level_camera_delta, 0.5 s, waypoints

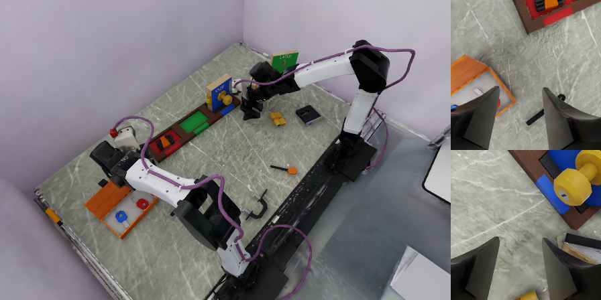R 77 864 737, -68 72 8, -4 -15 99, 57. L -254 801 441, -7 73 68, 93 -19 30, 56. Camera 939, 0 84 54, 100 0 0

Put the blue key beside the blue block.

R500500500500500500499 L433555423490472513499
